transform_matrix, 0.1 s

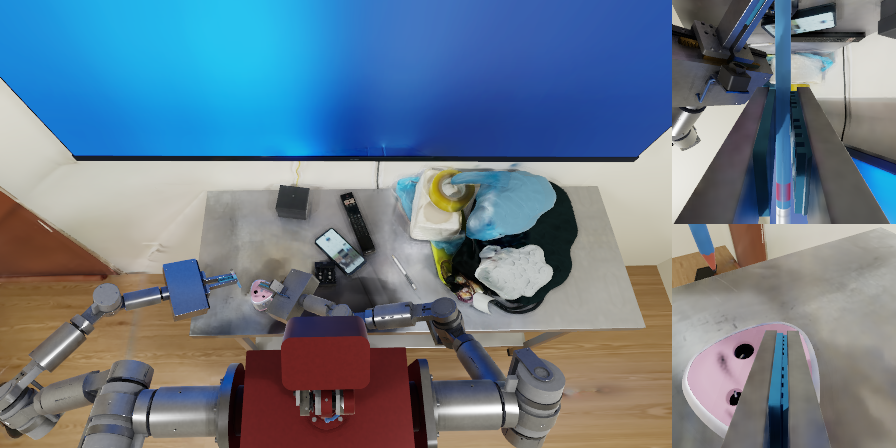R 355 186 95, 42 74 -52, 87 -49 0, 0. L 343 260 201, 33 -88 -35, 94 35 1, 7. Camera -36 -6 1311, 44 -2 -90, -2 -100 1
right matrix: 0.255 0.870 0.423 0.355 0.451 -0.494 0.744 0.186 0.855 0.001 -0.518 0.095; gripper: 0.000
left matrix: -0.111 0.938 0.327 0.343 0.334 0.345 -0.877 0.260 -0.936 0.012 -0.352 0.201; gripper: 0.007

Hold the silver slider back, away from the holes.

right matrix: 0.254 0.870 0.422 0.355 0.451 -0.492 0.745 0.186 0.856 0.001 -0.517 0.095
left matrix: -0.112 0.939 0.326 0.343 0.334 0.345 -0.877 0.260 -0.936 0.011 -0.352 0.200; gripper: 0.002
